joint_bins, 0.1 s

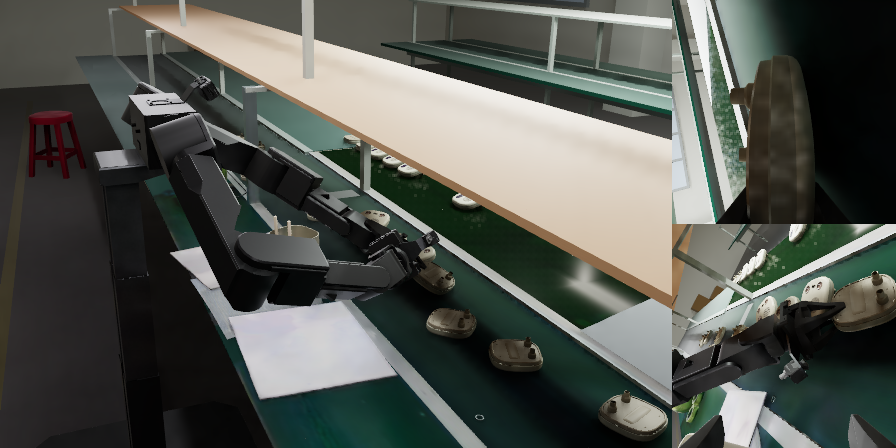R joints -15 66 32 -85 -121 33 35, 431 -338 204, 57 80 -18, 39 -45 -80, 58. L joints 59 -1 -94 42 -21 1 3, 604 -122 46, 58 -70 -41, -27 31 -91, 24. Camera -245 -1646 804, 35 87 -34, 93 -37 0

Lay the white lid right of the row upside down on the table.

128 128 128 128 128 128 128 150 128 128 128 128 128 128 128 0
